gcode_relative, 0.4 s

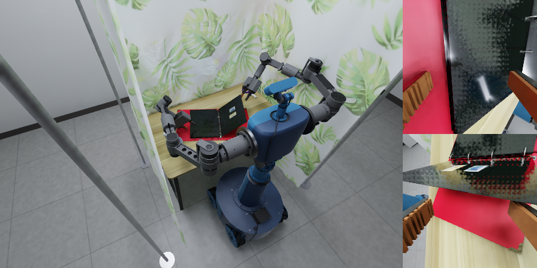R 451 -139 174, -25 66 -71, 91 -10 -41, 68. L 478 288 47, -13 -64 -76, -30 -70 65, 68. Camera -444 649 1166, 57 -28 -78, -44 -90 0

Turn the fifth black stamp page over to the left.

T1 G91 G1 X10.6 Y28.2 Z18.9 A0.5 B-3.5 C-2.4 S68.0
T2 G91 G1 X-8.8 Y-20.1 Z29.8 A-0.4 B0.7 C-0.5 S68.0
